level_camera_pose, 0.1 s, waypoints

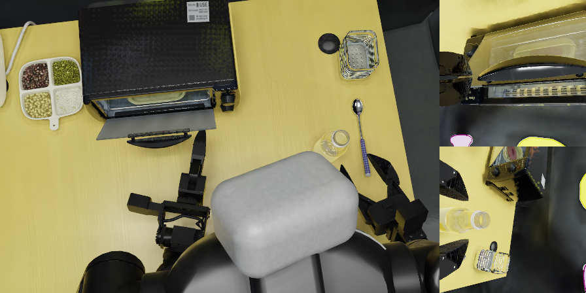R 295 1127 169, -34 42 84, 93 0 37, 59. L -40 1177 242, 14 27 95, 4 -96 27, 0. Camera 1339, 0 98 18, 100 0 0
R574782292466542584593500537059 L490794311514527595504404527000

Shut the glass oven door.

R574782292466542584593500537060 L490792313513530594504405530000
